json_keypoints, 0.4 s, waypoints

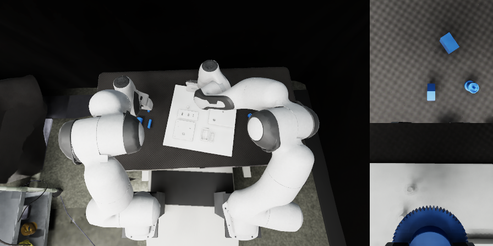R 585 -75 96, 1 0 -100, -17 -99 -1, 32. L 514 303 79, 0 0 -100, -19 -98 0, 28. Camera 48 29 1173, 32 0 -95, 0 -100 0
{"right": {"points": [583.4, -75.1, 216.1, 589.1, -48.8, 96.3, 580.4, -100.3, 96.0]}, "left": {"points": [514.1, 303.7, 198.8, 509.6, 279.9, 78.8, 518.5, 327.0, 78.7]}}

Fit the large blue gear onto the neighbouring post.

{"right": {"points": [596.8, -37.6, 186.7, 599.2, -28.2, 66.7, 595.6, -47.9, 66.8]}, "left": {"points": [519.0, 302.0, 173.9, 513.5, 277.8, 54.0, 523.8, 325.7, 53.9]}}
